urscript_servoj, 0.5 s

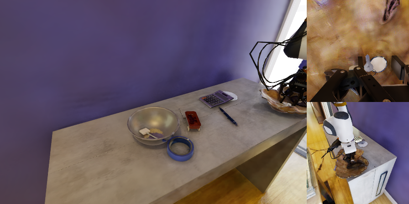R joints -21 22 6 -151 57 175 -11, 359 -139 23, 8 9 -99, 86 50 12, 48. Camera 143 754 443, 74 -42 -53, -51 -86 -3
servoj([-0.3710, 0.3889, 0.1119, -2.6429, 0.9864, 3.0586, -0.1983])
rq_move(113)

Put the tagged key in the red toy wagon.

servoj([-0.3471, 0.3781, 0.0871, -2.6504, 0.9623, 3.0462, -0.1767])
rq_move(190)
